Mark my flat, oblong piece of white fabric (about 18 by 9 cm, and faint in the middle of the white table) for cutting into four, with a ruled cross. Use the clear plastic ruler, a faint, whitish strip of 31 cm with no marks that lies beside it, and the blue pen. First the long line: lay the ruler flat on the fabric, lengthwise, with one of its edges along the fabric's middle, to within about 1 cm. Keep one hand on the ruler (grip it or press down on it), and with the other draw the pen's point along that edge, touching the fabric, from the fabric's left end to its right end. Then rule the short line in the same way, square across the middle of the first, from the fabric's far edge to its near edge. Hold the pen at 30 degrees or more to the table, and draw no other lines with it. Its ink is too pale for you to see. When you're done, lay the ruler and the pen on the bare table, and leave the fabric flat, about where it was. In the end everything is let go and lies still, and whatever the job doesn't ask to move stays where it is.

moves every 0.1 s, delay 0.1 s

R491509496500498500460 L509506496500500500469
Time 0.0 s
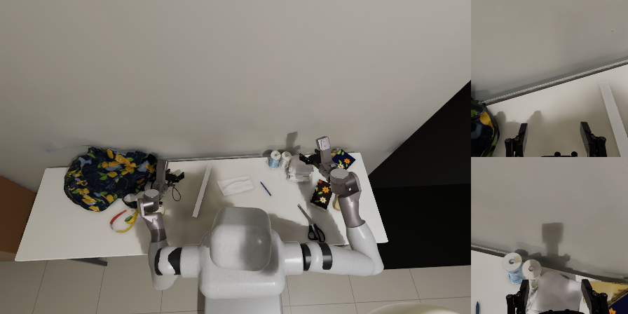C562 R580763398478557579596499527070e616759276 L414800395522559578596499474071e417788268

R482517492500497500460 L519511493499501499469
R475525488500496501464 L523512489498502499481
R474526488500495501483e505491484 L520508487498502499500
R476527487499495501493e508487486 L517507487
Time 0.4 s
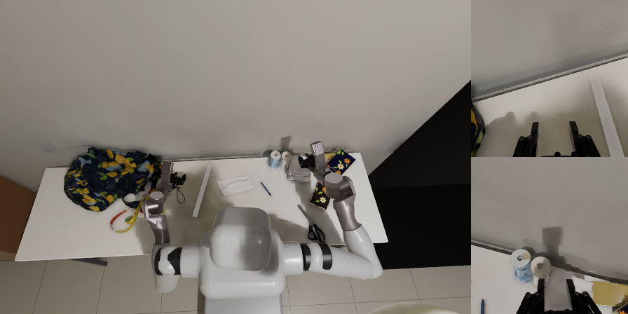C562 R571770395473555579595499532023e615760272 L422804391524560576596497472041e420788264

R478528487499496499500 L516506487499501500500
R476528487499496500500 L517506486498501500500
R475526487499495501500 L516505486
R476526488500495501500 L515505485498501500500
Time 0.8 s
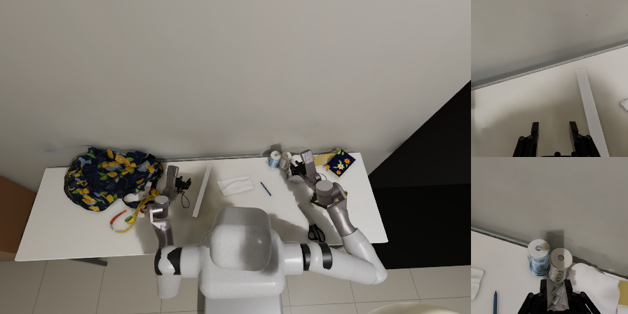C562 R562780391469555578593499538022e616758268 L428806386525562575596497471041e423788259

R475527487500496501500 L516506483497501500500
R475527487499496501500 L515505484
R475526488499496501500 L515505484498500501500
R476527488500496501500 L514506483497499501500
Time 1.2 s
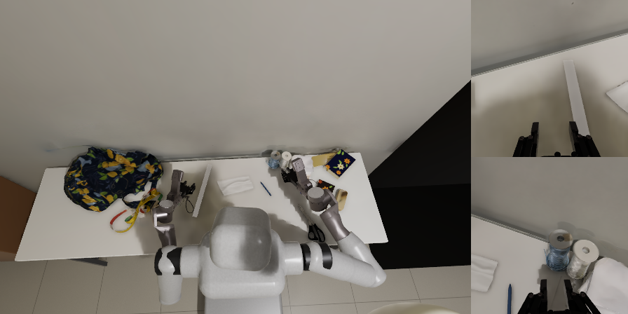C562 R552790387464555576590499543022e615759266 L433808379524564573596497471041e426787253

R478526489500496501500 L515505484
R478528488499496501500 L514506483498499501500
R477528489500496501500 L513507482497498502500
R478526490500496501500 L514507483497498501500
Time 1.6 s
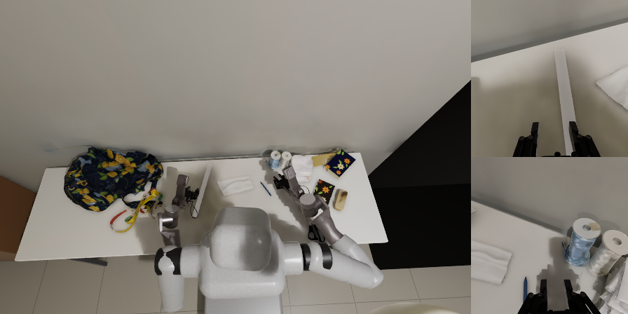C562 R543801383460553574588499548022e613761266 L438811372521567571596498473041e430785247

R480525491500496501500 L512507485498498501500
R484522493500497500500 L510508487
R487519493 L508507490498499501500
R489515495500498501500 L506506491
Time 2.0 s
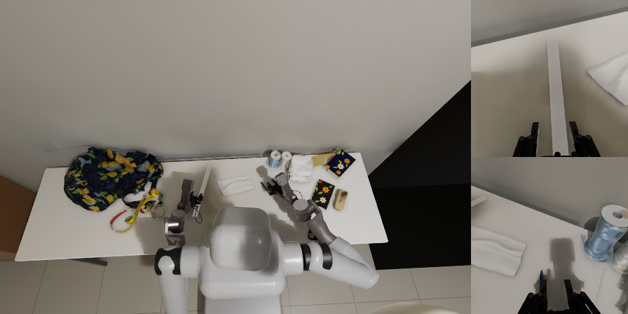C562 R536810379457554573586499552022e611764266 L441814367518570569597499476041e434783242

R492510497 L505502495
R496509499 L503504496500499500500
R496508499 L501505497
R497508499 L502506497e493497496
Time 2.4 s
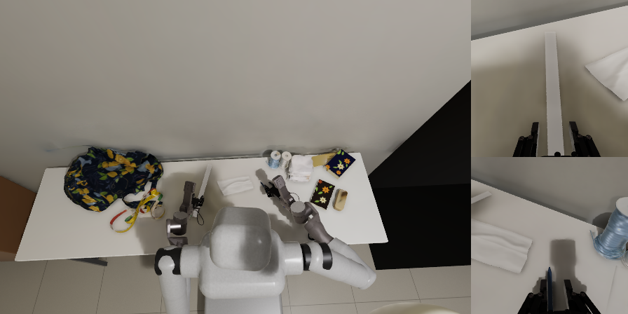C562 R534814378455553572585500553022e610766266 L443815366518570570597499476041e435782240

R497507499 L501506497499500501500e490498498
R497506500500499500500 L501505497
R497506499 L502505497
R497506500 L501505497499499500500
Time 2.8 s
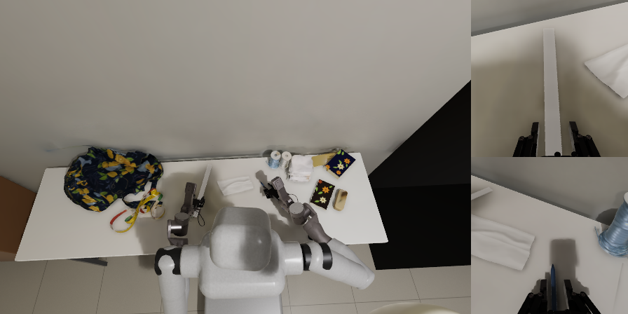C562 R533817378455553572584500554022e609767266 L443817365517570569597500476041e433782239

R498504500 L501504498
L500502499e495499499
Le494499499
hold
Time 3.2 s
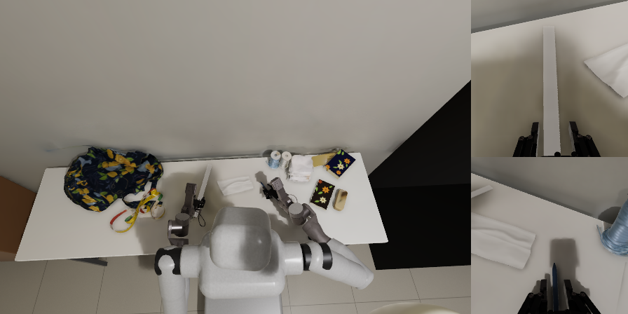C562 R533818378455553571584500554022e608767266 L443817365517570569597499477041e433781239

hold
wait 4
R499502502 L500503500
R498503504 L499505500
R498503506 L498505501
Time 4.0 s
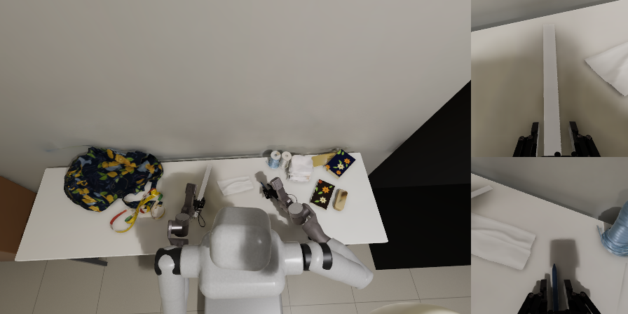C562 R532818379455553572584500554022e608768267 L444819364517571569597499477041e433781238

R498503506 L498504501
R499505504 L498505501
R500507501 L499506501e492499499
R500505500 L499505500e491498499
